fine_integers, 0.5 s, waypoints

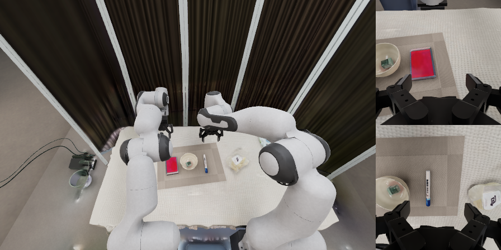R 526 -51 191, -24 -2 -97, 5 -100 1, 85. L 572 265 158, -71 2 -70, 3 100 0, 85. Camera -63 73 1067, 64 2 -77, -1 -100 -3
52646,-5102,19130,31064,749,-3769,8471,57230,26525,15848,-343,-23517,-93,8477

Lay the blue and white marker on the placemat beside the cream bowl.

52541,-5319,19386,31109,777,-3836,8472,57250,26525,15824,-339,-23521,-88,8498
